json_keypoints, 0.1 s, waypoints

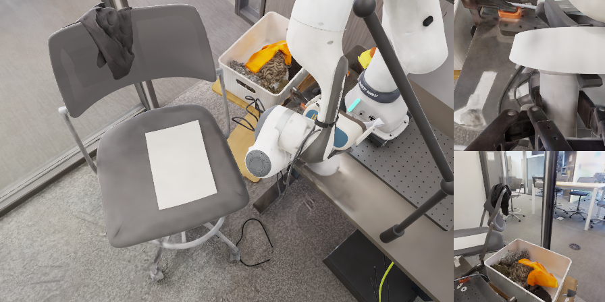R 305 -44 252, -70 -12 -71, -17 99 0, 41. Camera 817 200 1218, -30 -34 -89, -76 65 0
{"arm": {"points": [388.6, -29.6, 336.3, 309.9, -73.7, 251.6, 299.7, -13.6, 251.7]}}

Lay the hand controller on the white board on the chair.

{"arm": {"points": [438.4, -23.5, 356.6, 356.3, -48.4, 272.1, 352.6, -28.1, 272.2]}}
